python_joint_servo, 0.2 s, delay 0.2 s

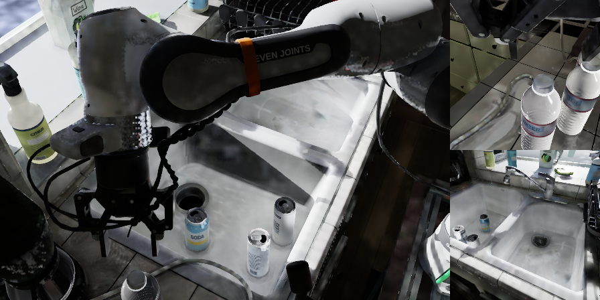R joints 14 31 30 -65 15 98 -81, 523 496 254, -27 45 -85, 88 48 -2, 71. Camera 248 707 847, 31 -58 -75, -88 -47 0
arm.servo_j([0.237, 0.547, 0.521, -1.139, 0.261, 1.713, -1.413])
arm.gripper.move(0.071)

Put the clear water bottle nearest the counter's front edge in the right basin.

arm.servo_j([0.229, 0.525, 0.520, -1.185, 0.245, 1.741, -1.452])
arm.gripper.move(0.070)
